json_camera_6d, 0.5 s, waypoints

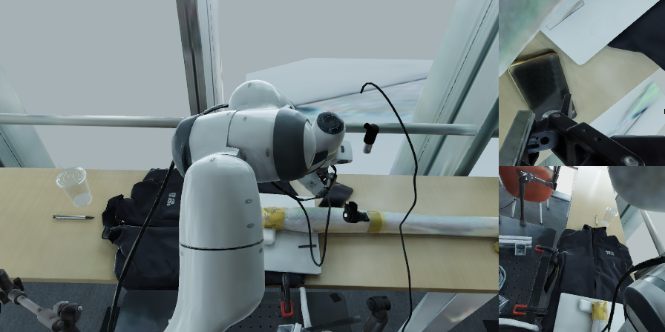R 204 35 1177, 1 41 91, -70 -64 30, 89. Camera 978, 0 -71 -70
{"arm": {"position": [0.204, 0.035, 1.177], "rotation": [-0.710, 0.647, -0.279, -0.705, -0.644, 0.298], "gripper": 0.089}}

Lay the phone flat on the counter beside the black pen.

{"arm": {"position": [0.292, 0.056, 1.180], "rotation": [-0.512, 0.763, -0.395, -0.847, -0.371, 0.382], "gripper": 0.089}}
